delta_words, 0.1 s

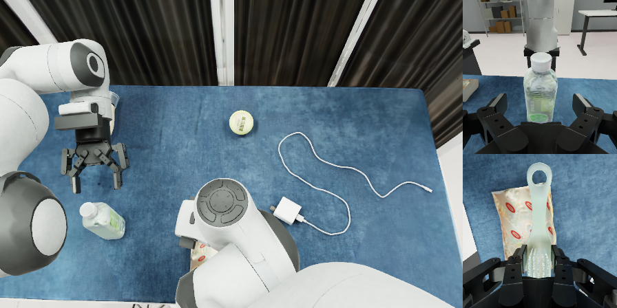R -22 761 115, 0 100 -1, 18 0 98, 30. L -320 726 228, 9 34 -94, -100 4 -8, 85. Camera 843, -2 92 39, 100 2 0

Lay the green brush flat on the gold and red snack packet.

R right 1 up 2 near 5 ccw 4 close 30 L right 0
